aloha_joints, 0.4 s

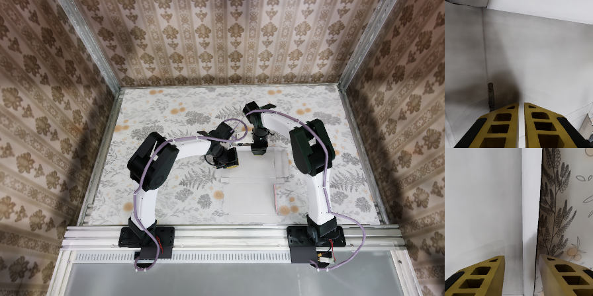R joints 27 123 91 -57 0 -62, 364 -122 23, 1 0 -100, 100 -3 1, 30. L joints -40 116 71 -25 21 -48, 290 -20 14, 1 -48 -88, 6 -88 48, 0. Camera -169 0 946, 50 3 -86, 0 -100 -3
[-0.703, 2.021, 1.243, -0.435, 0.361, -0.835, 0.00, 0.473, 2.146, 1.584, -0.992, 0.005, -1.079, 0.33]

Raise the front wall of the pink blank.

[-0.709, 2.021, 1.225, -0.410, 0.331, -0.841, 0.00, 0.474, 2.143, 1.584, -0.988, 0.007, -1.074, 0.28]
